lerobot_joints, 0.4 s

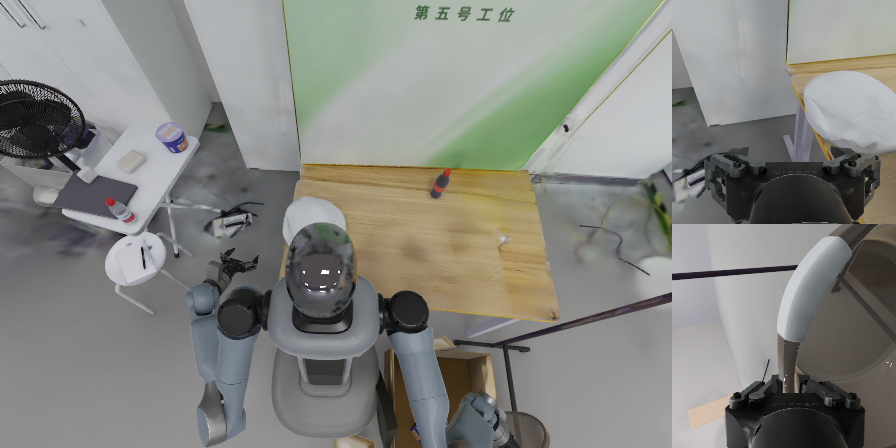R joints -148 79 66 103 -122 27 -54, -390 -677 96, -57 -71 -41, 42 18 -89, 17. L joints 108 -80 -73 -135 -15 34 44, 305 328 143, 79 -23 -57, -26 -96 2, 103. Camera -176 -24 1310, 47 0 -88, 3 -100 2
{"right_j1.pos": -148.5, "right_j2.pos": 78.7, "right_j3.pos": 66.3, "right_j4.pos": 102.5, "right_j5.pos": -121.8, "right_j6.pos": 26.7, "right_j7.pos": -54.5, "right_grip.pos": 17, "left_j1.pos": 108.3, "left_j2.pos": -80.2, "left_j3.pos": -72.6, "left_j4.pos": -134.8, "left_j5.pos": -14.9, "left_j6.pos": 33.7, "left_j7.pos": 43.8, "left_grip.pos": 100}

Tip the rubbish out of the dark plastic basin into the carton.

{"right_j1.pos": -168.9, "right_j2.pos": 79.0, "right_j3.pos": 80.3, "right_j4.pos": 108.9, "right_j5.pos": -111.3, "right_j6.pos": 18.1, "right_j7.pos": -16.5, "right_grip.pos": 0, "left_j1.pos": 108.3, "left_j2.pos": -80.2, "left_j3.pos": -72.6, "left_j4.pos": -134.8, "left_j5.pos": -14.9, "left_j6.pos": 33.7, "left_j7.pos": 43.8, "left_grip.pos": 100}
